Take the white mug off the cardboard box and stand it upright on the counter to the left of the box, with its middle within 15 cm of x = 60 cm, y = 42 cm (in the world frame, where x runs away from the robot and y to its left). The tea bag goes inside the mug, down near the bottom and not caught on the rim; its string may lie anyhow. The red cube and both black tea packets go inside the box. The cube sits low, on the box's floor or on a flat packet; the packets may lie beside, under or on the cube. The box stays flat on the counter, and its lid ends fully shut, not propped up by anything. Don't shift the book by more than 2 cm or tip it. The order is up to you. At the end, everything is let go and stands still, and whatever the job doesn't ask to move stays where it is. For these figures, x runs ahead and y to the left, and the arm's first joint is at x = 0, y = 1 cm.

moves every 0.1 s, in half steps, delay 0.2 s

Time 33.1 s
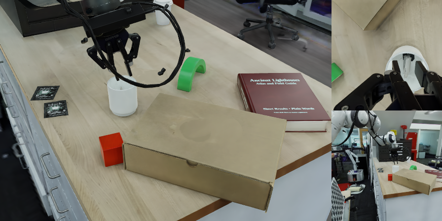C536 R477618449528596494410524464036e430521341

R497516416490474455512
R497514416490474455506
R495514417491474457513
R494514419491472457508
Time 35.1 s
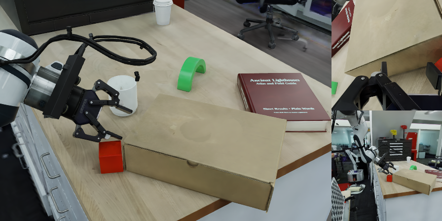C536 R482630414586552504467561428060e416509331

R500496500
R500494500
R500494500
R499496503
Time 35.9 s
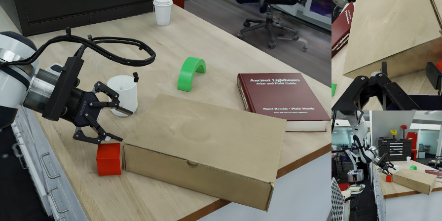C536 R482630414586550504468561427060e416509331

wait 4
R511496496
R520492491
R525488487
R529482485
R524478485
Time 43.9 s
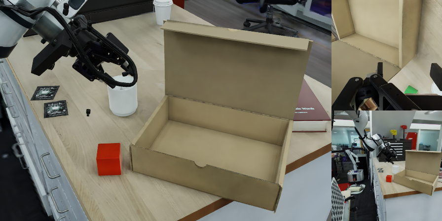C536 R481609428568573500434562542073e417505324

R485532446546532515500
R485532448548532514500
R485532448548532514500
R485530448547532513500
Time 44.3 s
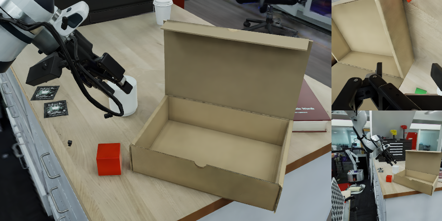C536 R479615422563577504439546564073e417502319

R485532448547532513500
R485532448547532513500
R485534448547532513500
R484534450543530512500
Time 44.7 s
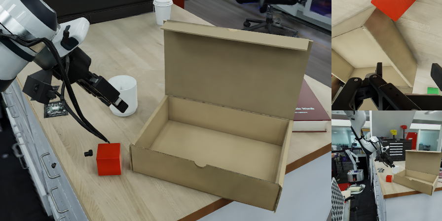C536 R478620416560580510450527582073e417501316

R486526461533522509500
R486524469526514508500
R490522478521508505500
R491522482517506505500
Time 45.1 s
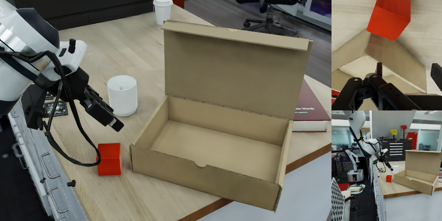C536 R476625410558580515462510592073e418500313

R492522484515504505500
R493522488513504506500
R494522489512502504500
R494524489510502505500
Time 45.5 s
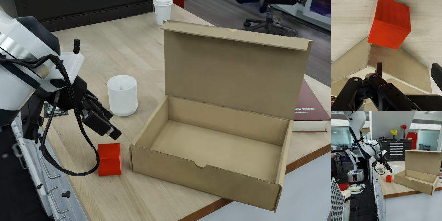C536 R476627408558580517465506593073e418500313

R495526491510502505500
R495522493508500505500
R496518495506500504500
R497514497506498504500
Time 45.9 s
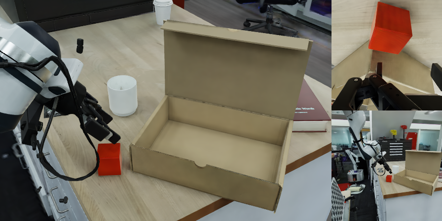C536 R476629407558579518467503594073e418500313

R495512498506498504500
R495512498504498505500
R497512497503498503500
R499510496
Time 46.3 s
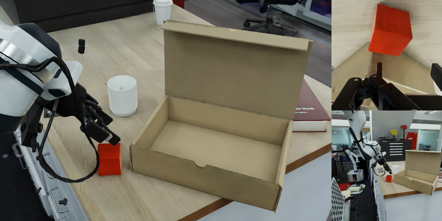C536 R475629408558579519467502594073e418500314

R499506496
R497504499
hold
hold
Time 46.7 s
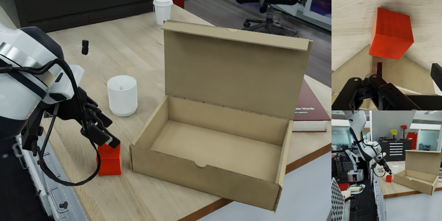C536 R475631407557580520466501594073e419500314

hold
R497496492497502514500
R494494483491506529500
R494492477488510543500
R494488472486510548500
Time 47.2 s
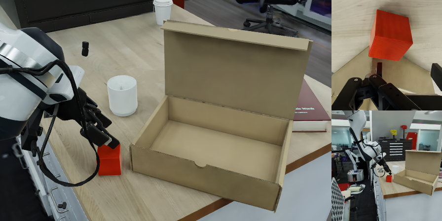C536 R474632407553583518468499595073e419500313

R490484472486508550500
R483484472485506552500
R480488469483506553500
R478488470481506554500
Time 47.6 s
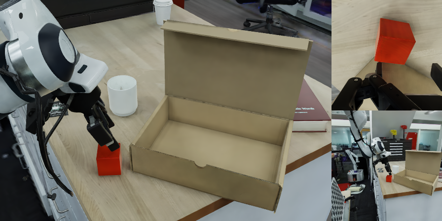C536 R475631404531594511476497597073e420500312

R477494478483504547500
R478500487485502542500
R476506494489500534500
R478508499492498524500
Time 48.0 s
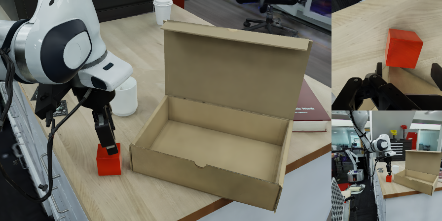C536 R475630399511599503482499598073e421499311

R479508506494496517500
R479504506494496513500
R479502506496496512500
R479500506496496512500
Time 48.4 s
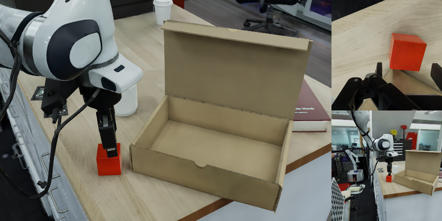C536 R474631398505600501483500599073e422500312

R485498505497496510500
R492498503498498505500
hold
hold
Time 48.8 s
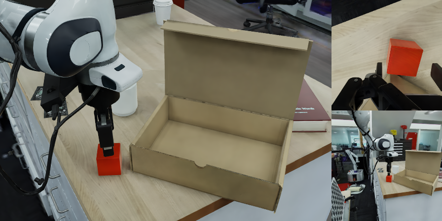C536 R472631399500600500481500598073e422500313

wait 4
R499518498500512500500
R501534497500526500500
R501556497500528500500
R503570501501524497500
